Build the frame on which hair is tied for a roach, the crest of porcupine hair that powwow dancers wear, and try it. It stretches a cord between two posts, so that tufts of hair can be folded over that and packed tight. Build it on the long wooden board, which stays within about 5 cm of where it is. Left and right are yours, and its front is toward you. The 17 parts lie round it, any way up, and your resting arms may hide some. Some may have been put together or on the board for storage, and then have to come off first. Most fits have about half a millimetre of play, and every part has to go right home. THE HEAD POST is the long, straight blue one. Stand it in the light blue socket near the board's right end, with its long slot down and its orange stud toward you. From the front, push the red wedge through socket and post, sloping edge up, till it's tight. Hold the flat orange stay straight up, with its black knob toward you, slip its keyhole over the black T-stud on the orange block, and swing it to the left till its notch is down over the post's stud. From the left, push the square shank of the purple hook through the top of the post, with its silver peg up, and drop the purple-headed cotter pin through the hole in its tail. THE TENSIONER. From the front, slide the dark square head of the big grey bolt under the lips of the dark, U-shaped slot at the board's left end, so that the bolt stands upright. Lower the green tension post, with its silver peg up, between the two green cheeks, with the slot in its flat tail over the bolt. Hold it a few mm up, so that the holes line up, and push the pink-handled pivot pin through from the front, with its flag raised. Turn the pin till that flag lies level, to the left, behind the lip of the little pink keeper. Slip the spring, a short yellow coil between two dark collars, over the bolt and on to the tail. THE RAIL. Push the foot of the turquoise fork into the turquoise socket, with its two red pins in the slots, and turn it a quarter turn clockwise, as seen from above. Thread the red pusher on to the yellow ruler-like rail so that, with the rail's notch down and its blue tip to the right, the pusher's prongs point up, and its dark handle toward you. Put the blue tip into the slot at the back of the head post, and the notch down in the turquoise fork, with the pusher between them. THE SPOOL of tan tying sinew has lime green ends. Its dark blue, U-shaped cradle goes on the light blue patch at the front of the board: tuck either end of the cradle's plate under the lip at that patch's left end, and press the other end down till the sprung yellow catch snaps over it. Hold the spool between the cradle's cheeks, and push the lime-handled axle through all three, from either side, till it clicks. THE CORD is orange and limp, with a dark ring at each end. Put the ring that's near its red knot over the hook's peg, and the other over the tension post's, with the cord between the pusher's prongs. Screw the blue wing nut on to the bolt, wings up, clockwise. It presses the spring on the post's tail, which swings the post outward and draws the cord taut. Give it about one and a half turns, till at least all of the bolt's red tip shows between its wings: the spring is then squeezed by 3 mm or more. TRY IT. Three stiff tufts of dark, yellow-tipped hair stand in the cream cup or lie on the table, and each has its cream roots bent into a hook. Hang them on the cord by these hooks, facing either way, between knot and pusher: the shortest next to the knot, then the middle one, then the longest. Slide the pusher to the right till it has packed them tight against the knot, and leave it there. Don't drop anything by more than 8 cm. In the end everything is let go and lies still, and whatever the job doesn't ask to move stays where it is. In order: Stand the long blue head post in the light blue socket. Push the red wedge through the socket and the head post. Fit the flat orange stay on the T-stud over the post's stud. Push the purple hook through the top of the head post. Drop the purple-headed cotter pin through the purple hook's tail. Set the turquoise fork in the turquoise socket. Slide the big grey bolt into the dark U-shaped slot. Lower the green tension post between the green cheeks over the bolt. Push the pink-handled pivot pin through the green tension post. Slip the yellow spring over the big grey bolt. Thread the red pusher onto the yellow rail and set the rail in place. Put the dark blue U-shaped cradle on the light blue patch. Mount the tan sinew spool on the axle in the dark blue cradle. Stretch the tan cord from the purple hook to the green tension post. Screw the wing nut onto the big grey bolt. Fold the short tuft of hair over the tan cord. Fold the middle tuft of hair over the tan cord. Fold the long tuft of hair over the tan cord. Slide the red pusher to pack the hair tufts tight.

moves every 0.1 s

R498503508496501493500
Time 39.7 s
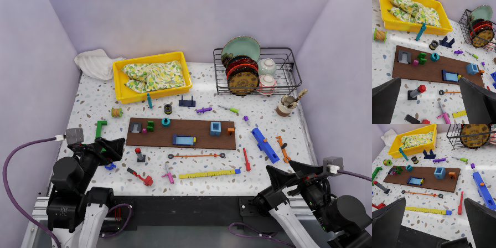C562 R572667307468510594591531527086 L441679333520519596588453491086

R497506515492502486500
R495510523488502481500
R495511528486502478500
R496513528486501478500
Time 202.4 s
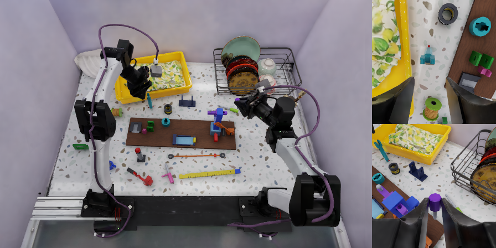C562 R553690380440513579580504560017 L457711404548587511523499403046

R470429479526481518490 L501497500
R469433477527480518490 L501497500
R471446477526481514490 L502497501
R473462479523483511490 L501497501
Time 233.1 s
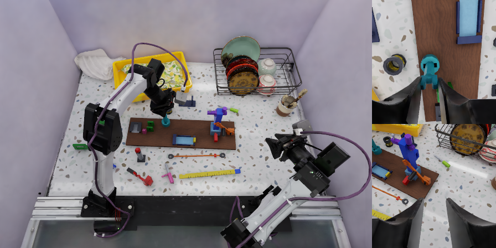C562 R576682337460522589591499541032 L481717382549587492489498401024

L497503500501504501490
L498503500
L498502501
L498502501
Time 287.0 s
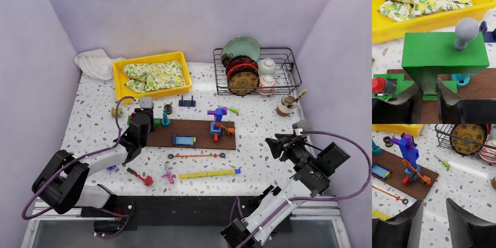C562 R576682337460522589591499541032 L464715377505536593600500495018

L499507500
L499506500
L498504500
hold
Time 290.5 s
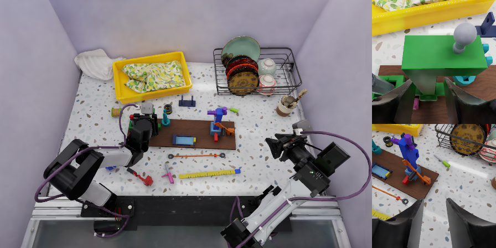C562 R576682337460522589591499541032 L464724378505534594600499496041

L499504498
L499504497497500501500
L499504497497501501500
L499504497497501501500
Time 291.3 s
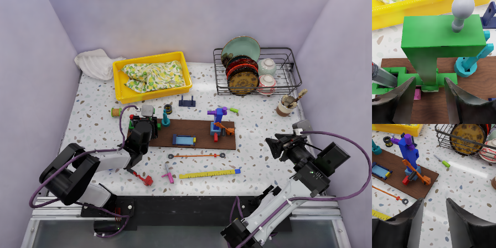C562 R576682337460522589591499541032 L463724374504537593600501495042

L498482470503499498500
L497487474502499498500
L496491484502497498500
L493501495499495500500
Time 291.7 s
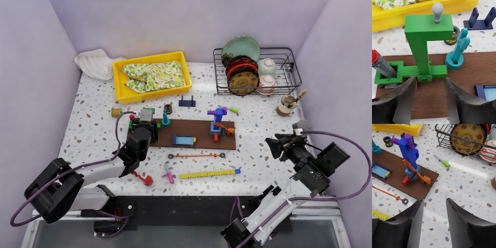C562 R576682337460522589591499541032 L465718368509533594600498491042

L491508496498495501500
L492507497498496501500
L494505498499497500500
L495504498
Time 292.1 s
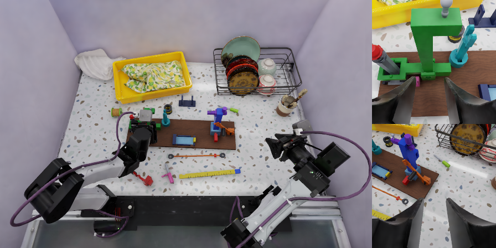C562 R576682337460522589591499541032 L463720367506534594600499494042

L497503499
L498501500
L500500500
hold
R498512501493504500500 L497505493494504504500
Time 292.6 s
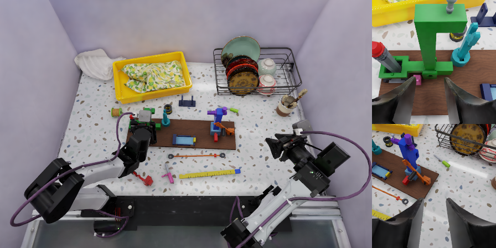C562 R576682337460522589591499541032 L463720367504535594600500495042

R495523501487508499500 L494510485488508507500
R489530501484509499500 L493508479484512509500
R488529502484510499500 L495501477484516509500
R489524504486512501500 L497494476483520509500
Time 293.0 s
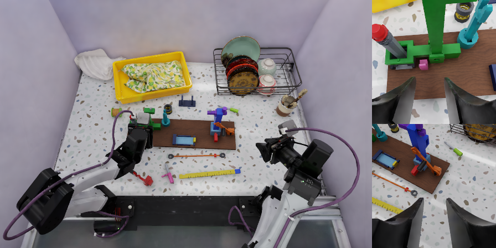C562 R568690335457535583590503544032 L459724360507547588599505489042

R488521506488512501500 L500489477482524509500
R485517505490512501500 L501482481482526508500
R484514506491512501500 L502479482482528507500
R481513505490512500500 L503479484483529507500
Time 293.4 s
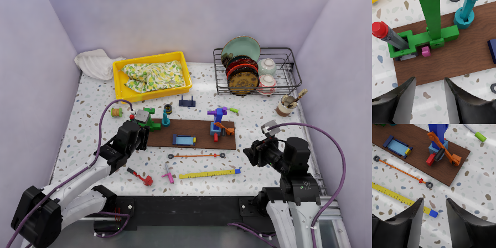C562 R558696332454545576587509548032 L456720357516560579596509474042

R479513505490513499500 L503478486484530507500
R489509509493514499500 L506482489489525505500
R488508509494515498500 L506481493491525504500
R485506508496515497500 L506482496491525504500
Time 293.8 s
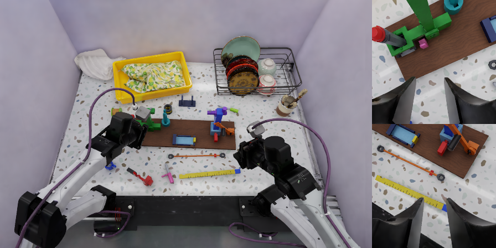C562 R549703329456558569588513545032 L454716354526572564588510454042

R479504504498510497500 L504480500493523503500
R472504501499509497505 L504475505495523502500
R472500503501512497505 L505475505496524501500
R467497502502511498500 L504475506496524501500
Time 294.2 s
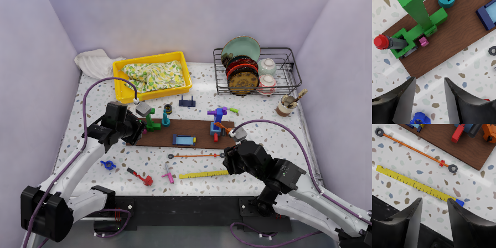C562 R540709324461569561588508547036 L452712356532578554580509440042

R462497501503511499500 L503475509497525501500
R462498502505513500500 L503476509497525501500
R460498500507512501500 L503476509498525501500
R470493504507511504500 L505480506499521499500
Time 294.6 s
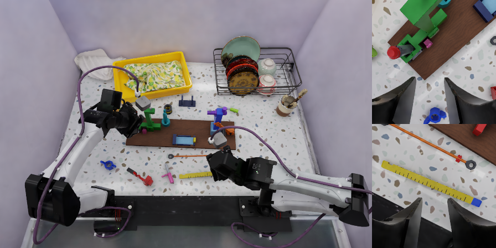C562 R530714321469574559589501546036 L451708359536581546570509429042

R468493505509512506500 L505480506500521499500
R466495504510512507500 L504480507500522499500
R457500498510510506500 L503477512500523499500
R466498501509508506500 L504480510500519498500
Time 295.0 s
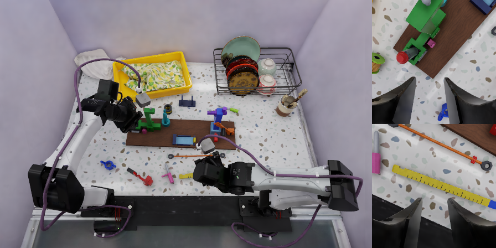C562 R520719317474574562591497542036 L449704363540584537557509419042

R465497502510509508500 L504481508500520497500
R463497502511509509500 L505482506500521497500
R456501498511508509500 L504480510500523497500
R454507496512508509500 L504481512501524496500
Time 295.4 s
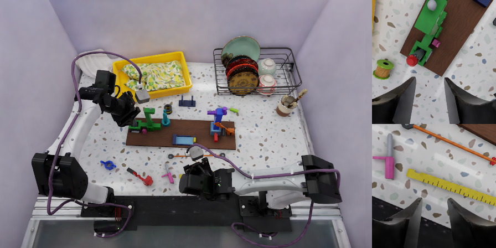C562 R512723315475571565592496540036 L448702366543585531547508412042

R455507497512508511500 L505483510500525496500
R456504497513507512500 L506484507500524495500
R456505496513506512500 L509484507500525494500
R457505495513505511500 L511486506500525493500
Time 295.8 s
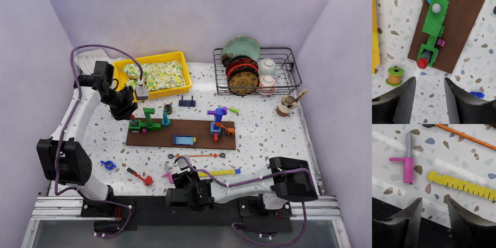C562 R501730311475567570593496537036 L446700371546586522530508405042

R462503496512504510500 L512487504500523492500
R471503496510503508500 L518491504499524489500
R478501497509502506500 L523493504499524487500
R484497500508502505500 L522492504500520487500
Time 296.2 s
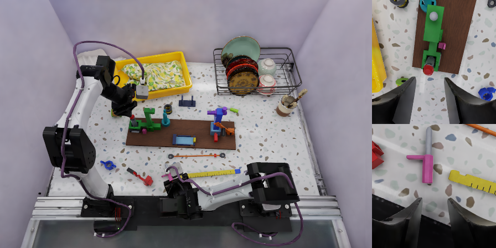C562 R492737308473563573593496538036 L449700376552585510510505401042

R488493502508502505500 L522495501499515487500
R492489504507502505500 L520495497498510488500
R493487505507503505500 L520494497498508488500
R494487505507502505500 L520495499498506488500
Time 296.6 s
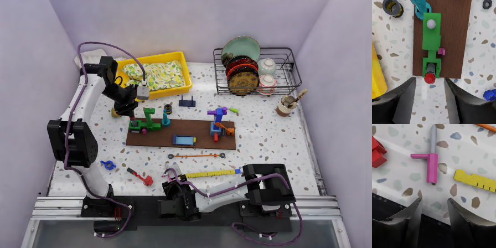C562 R491737307473563573593496538036 L451703376556583503503502400042

R494487505507502504500 L519495499498506489500
R496489505506502504500 L519495500498505489500
R497491505505502503500 L519495500498505489500
R499494504504502502500 L518494500498505489500
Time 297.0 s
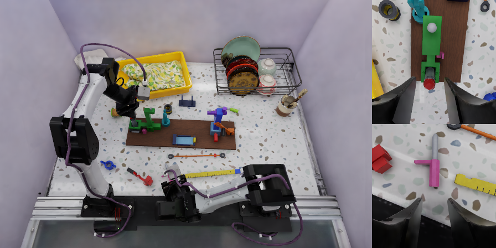C562 R490735308472558576593497536036 L452706376558581500502499400042

R500497502 L517491500500504490500
L516489500500504490500
L515487499501504491500
L514486499501504491500
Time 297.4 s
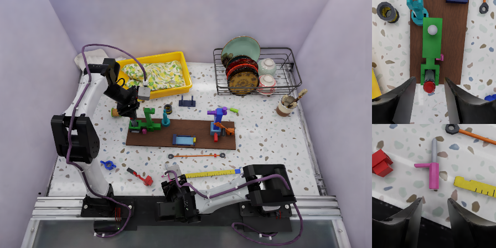C562 R490734309472556578594498535036 L453707376559581499501498400042

L514487499501504492500
L514487499501503492500
L513488499501503492500
L510492498500502494500
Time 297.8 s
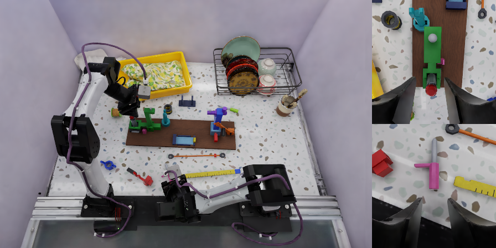C562 R490734309472556578594498535036 L455705377562578499499499400042

L506495498499501495500
L503498498
hold
hold
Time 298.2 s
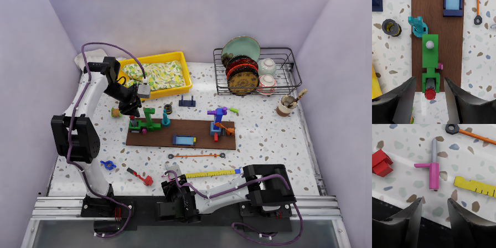C562 R490734309472556578594498535036 L457703376566575498498499400042

L498501501
L498502501
L498502500
L499501500
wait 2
R495504507500500497496 L506507504502499502500
R492506513501500496500 L511513507504499503500
R490507514502500496500 L511515507504498503500
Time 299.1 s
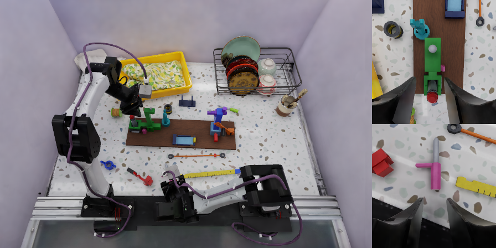C562 R489735309473556578593497535033 L458704377566575498497500400042

R490506516502500497500 L511517503502498504500
R491504516 L507514502502497504500
R490503515 L505512501502498504500
R491502513 L503510500502498503500
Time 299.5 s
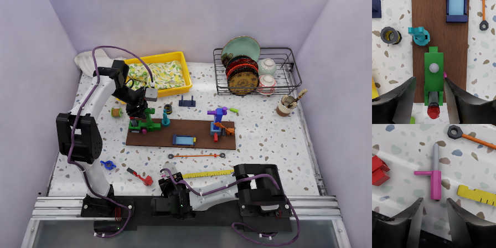C562 R487738313475556579594493535033 L463709377565576498496500400042

R493502511 L501507498501498503500
R495503510 L500507497500498503500
R497503511500500499500 L501507495500498503500
R499505512 L502508494500499503500
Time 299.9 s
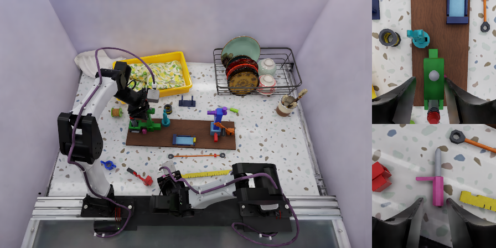C562 R486738315474556579594494535033 L464711377565576497496500400042

R501506511 L501508493499499503500
R500505508 L499504496500499503500
R500503506 L497502497501498503500
R501503505 L497502498501498503500
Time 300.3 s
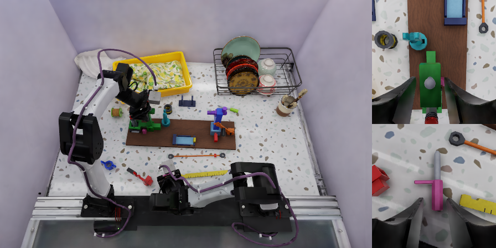C562 R486739316475556579594494534033 L465712376565576496495499400042

R502503505 L497502497501498503500
R502503505 L497501497501498503500
R502503505 L496501497501498503500
R502503503 L496499498501498503500
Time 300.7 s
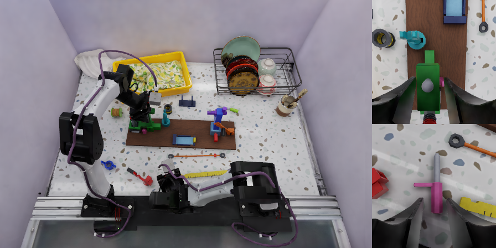C562 R485739317475556579594494534033 L465713375564576496496498400042

R502503501 L497496500
R502502500 L499495501
R503502500 L500498500
R503502500
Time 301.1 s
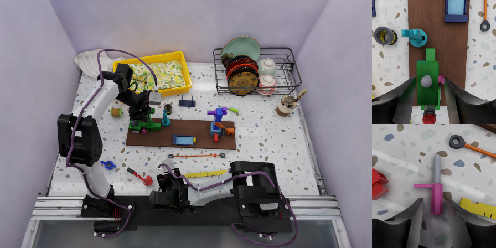C562 R485739317475556579594493535033 L464712375563578499498500400042

R503502500
R503502500
R503502500
R503502500
R503502499
R503502500
R503502500499501499472 L500501500499501500465
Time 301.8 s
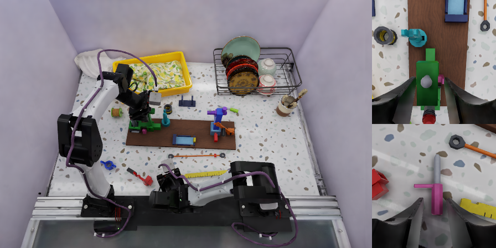C562 R485739317474556579594494535029 L464712375563578499498500400037

R503502500499501499472 L500501500500501500465
R503502500499501499481 L500501500499501500476
R502501500500501499490 L500501501500501500488
R502501500500500499490 L500501500500500500488
